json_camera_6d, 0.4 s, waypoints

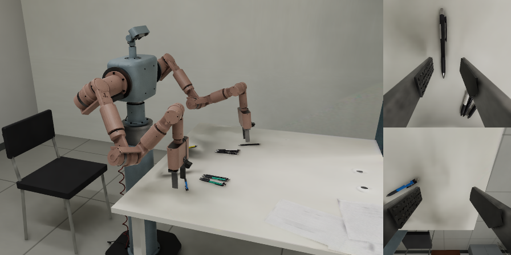R -55 233 1536, 1 94 34, -34 32 -88, 82. L 335 66 2149, 13 93 34, 11 32 -94, 44. Camera 852, 0 -94 -34
{"right": {"position": [-0.055, 0.233, 1.536], "rotation": [0.940, 0.108, -0.322, -0.340, 0.325, -0.883], "gripper": 0.082}, "left": {"position": [0.335, 0.066, 2.149], "rotation": [0.985, -0.163, 0.055, 0.106, 0.324, -0.940], "gripper": 0.044}}

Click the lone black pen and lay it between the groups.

{"right": {"position": [-0.055, 0.232, 1.538], "rotation": [0.940, 0.108, -0.322, -0.340, 0.325, -0.883], "gripper": 0.082}, "left": {"position": [0.335, 0.066, 2.152], "rotation": [0.985, -0.161, 0.056, 0.107, 0.332, -0.937], "gripper": 0.043}}
